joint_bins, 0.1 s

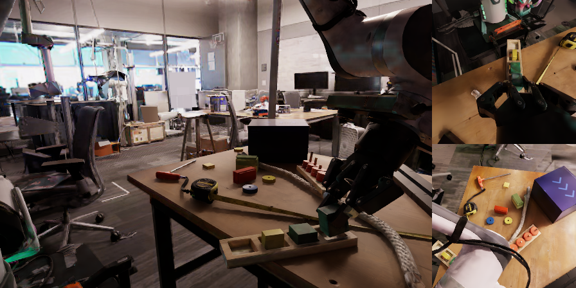R joints -11 32 -7 -100 7 92 6, 464 -122 46, -57 30 -77, 47 88 0, 27. Camera 64 -311 258, 63 75 -22, 76 -65 -3

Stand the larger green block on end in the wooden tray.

128 128 128 127 128 129 128 0
